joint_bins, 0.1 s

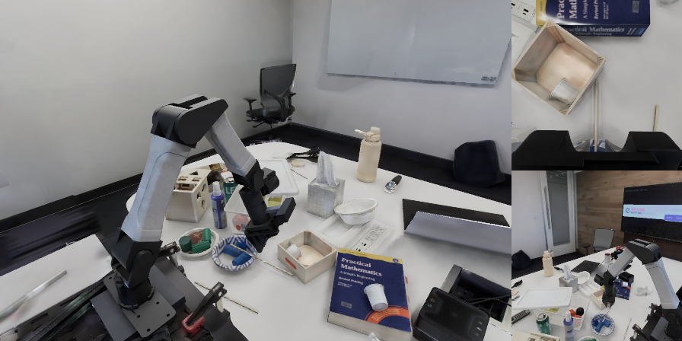R joints 1 123 64 -25 21 68, 355 -13 89, 12 -35 -93, -93 -38 2, 24. Camera -105 -469 663, 63 63 -44, 69 -72 -4

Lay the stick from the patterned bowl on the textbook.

128 129 128 128 128 128 81
